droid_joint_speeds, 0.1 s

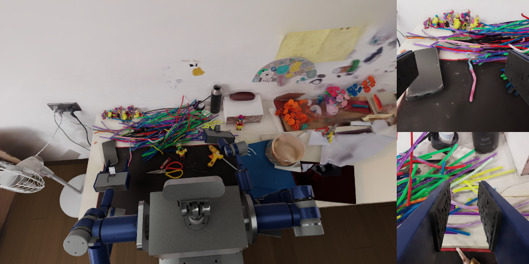R joints -83 103 73 -108 -14 66 22, 561 -121 108, 78 13 -62, -3 -97 -25, 25. L joints -44 -89 108 -145 32 33 -21, 389 397 127, 93 0 -36, 0 -100 0, 86. Camera -140 -11 1285, 50 -2 -86, -8 -100 -2

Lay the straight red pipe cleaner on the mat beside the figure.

[0.18, 0.45, -0.20, 0.54, -0.57, -0.17, 0.24, 0.74, 0.00, 0.00, 0.00, 0.00, 0.00, 0.00, 0.00, 0.00]
